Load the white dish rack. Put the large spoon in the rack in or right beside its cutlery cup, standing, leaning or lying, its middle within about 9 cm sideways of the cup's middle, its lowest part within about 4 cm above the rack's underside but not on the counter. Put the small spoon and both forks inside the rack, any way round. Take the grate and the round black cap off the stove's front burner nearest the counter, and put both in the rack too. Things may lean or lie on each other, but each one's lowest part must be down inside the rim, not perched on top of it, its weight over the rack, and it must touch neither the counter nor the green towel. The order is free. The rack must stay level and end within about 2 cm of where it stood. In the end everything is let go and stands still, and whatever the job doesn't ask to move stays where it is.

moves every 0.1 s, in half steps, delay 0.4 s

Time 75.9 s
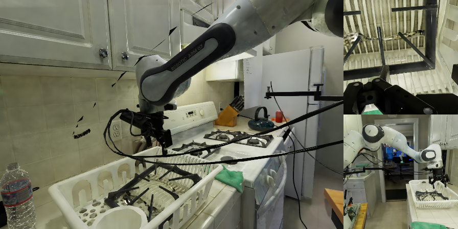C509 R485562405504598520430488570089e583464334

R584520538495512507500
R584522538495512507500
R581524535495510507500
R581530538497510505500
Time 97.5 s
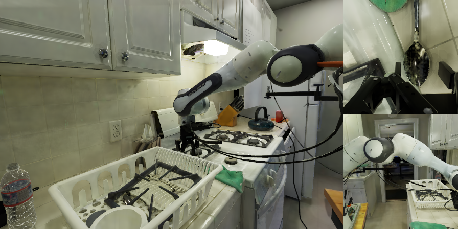C509 R520591458504599490411499455057e590486377

hold
hold
R500512494500496500500
R502526490500494500500
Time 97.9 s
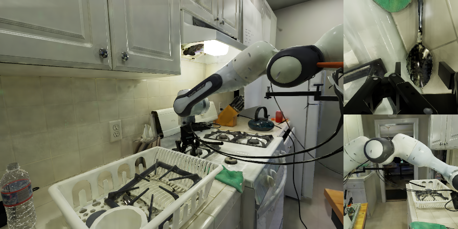C509 R520592458505599491411500454057e590487377

R502532490
R503536492
R503530497
R500522500
R498514501
R498506501
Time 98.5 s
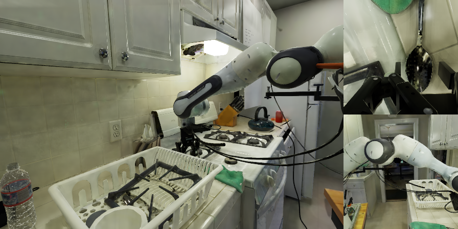C509 R521594457506599490412500452057e590488377

R497502503503500503493
R498500504503500503493
R498500504503500503488
R501502502503500503494
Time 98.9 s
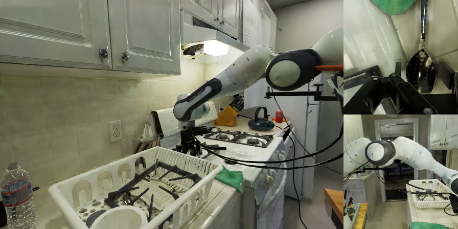C509 R521597456506599489412500452057e590489378

R501502502503500503460
R503504503503500500460
R490500495503500500460
R478496487503500500460
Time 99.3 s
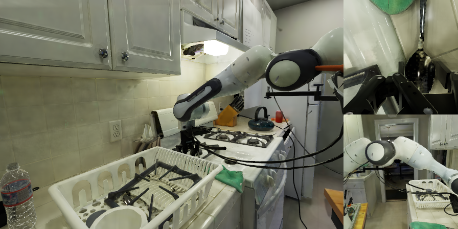C509 R520597456506599490413500451047e589489377

R471460485503500500460
R467424481502502499460
R474426486
R485436486
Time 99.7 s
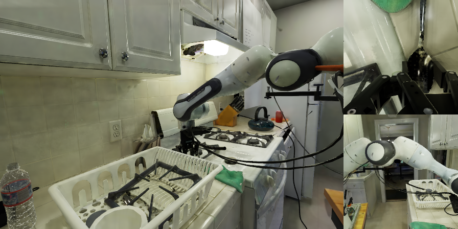C509 R520597457505599490413500451040e589489377

R496458490
R502478490
R503486492499504496490
R503488492
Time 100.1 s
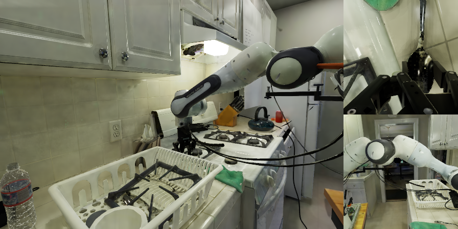C509 R516591455504600491413499450040e589488376

R502488493
R500488494
R500490497
R500492500
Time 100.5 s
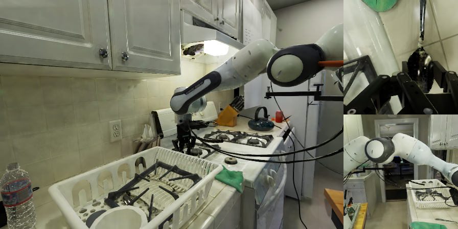C509 R515589455504599491413499450040e589486376

hold
hold
hold
hold
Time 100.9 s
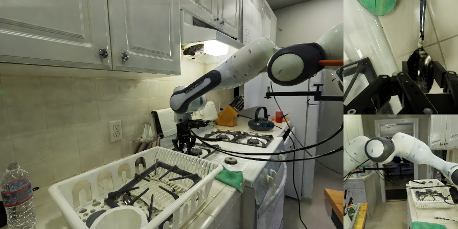C509 R515587454505599490413500451040e589486375

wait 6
R517490480501498502490
R534476460501496504490
R549462444504494507490
R553428424506484513490
R553398409510476518490
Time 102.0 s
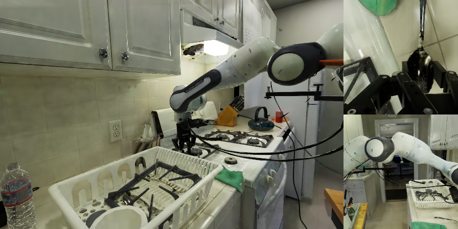C509 R516587454506599491413500452040e589484375

R541374401510472521490
R529362397511470522490
R513362396510470523490
R500368399511470525490
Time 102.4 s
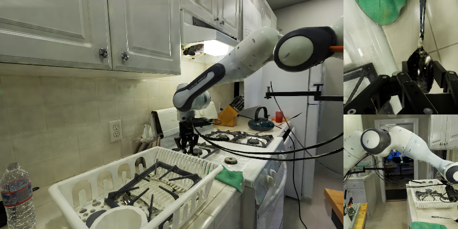C509 R519583450503600493414499449040e592474371

R482384394513470524490
R467398393513470524490
R460422397513474521490
R458442404513476521490
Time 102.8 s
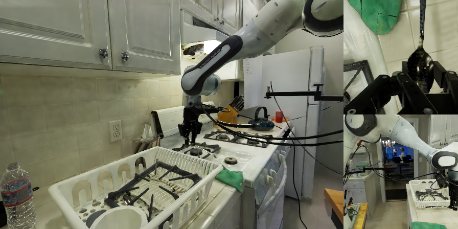C509 R519564439494600498421494438040e601455360

R460456415511480519490
R460466421511480519490
R457468423511482519490
R455468425511482519490
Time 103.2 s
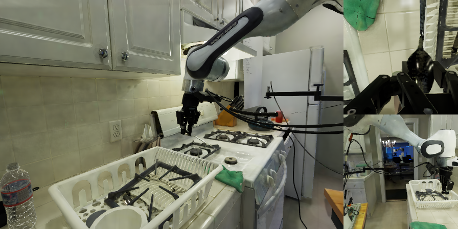C509 R513548424484599501431489429040e609445351

R453468422510482518490
R451468420510482518490
R451468423511484519490
R451470423511484519490
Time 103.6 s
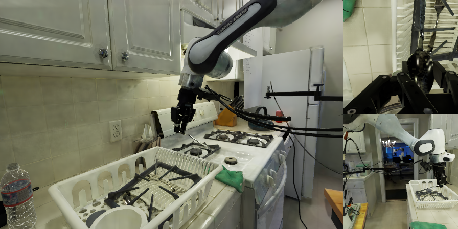C509 R505544413476597503437487423040e612441346

R450472422511484519490
R451472423510486518490
R451472423510486518490
R451472423511486519490
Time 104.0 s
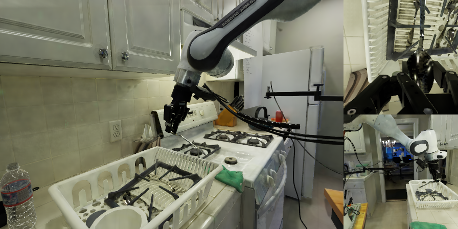C509 R496540401468595505445486418040e614440342

R451472426511486519490
R450472424511488519490
R450472424510488518490
R450472424510488518490
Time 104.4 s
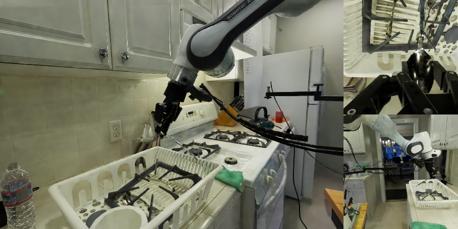C509 R488537389461592506452485414040e614439339

R447474424510488518490
R445476426511488519490
R444480427510490518490
R441484427509488519490
